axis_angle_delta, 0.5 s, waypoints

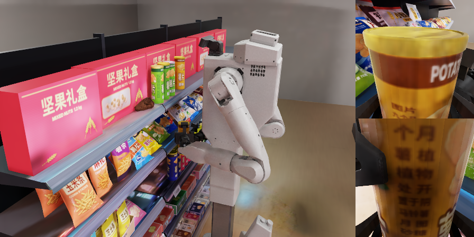R 274 9 329, 44 90 0, 90 -44 1, 68. L 275 14 392, 39 -92 -1, -92 -39 1, 68. Camera -360 1677 1139, 35 -87 -34, -93 -38 0

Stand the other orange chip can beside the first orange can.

right position: 0.0 0.1 0.0; rotation: -0.27 -0.56 0.78 0.3; gripper: 6.2
left position: -0.4 0.9 0.2; gripper: 9.0
